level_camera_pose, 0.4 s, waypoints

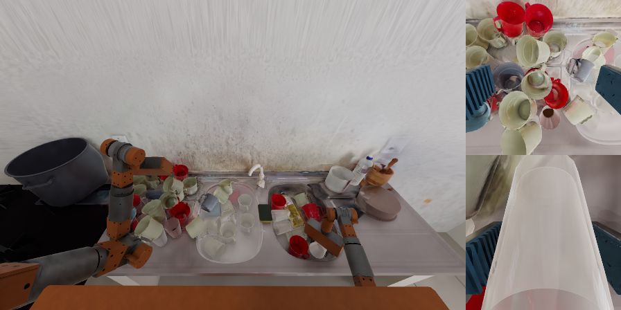R 424 867 317, 14 99 -8, 62 -15 -77, 63. L -315 492 472, 0 87 50, 100 0 -1, 88. Base. Camera 925, -1 63 77, 100 1 0
R606717329514599492562485423063 L421623368500587550600500499088 B500500500

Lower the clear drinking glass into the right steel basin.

R606719329514599492562485423076
